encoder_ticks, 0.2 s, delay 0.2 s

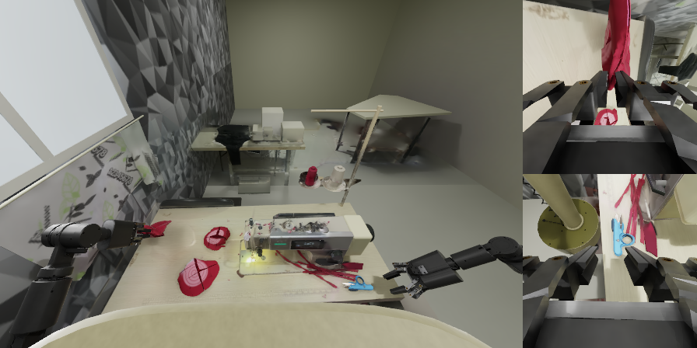R joints -89 26 83 -71 100 86 -107, 393 -500 96, 3 57 -82, 100 -5 0, 39. L joints -95 -81 86 -115 -13 85 -89, 572 511 163, 57 -5 -82, 82 -3 57, 10. Torso joints 271. Base. Camera 112 -1 844, 80 0 -61, 0 -100 0
1037,2348,2994,1240,3191,3024,836,39,967,1126,3032,742,1906,3017,1041,10,271,0,0,2048

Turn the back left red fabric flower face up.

1037,2348,2994,1240,3191,3024,836,38,706,1151,3107,918,1896,3249,994,7,271,0,0,2045
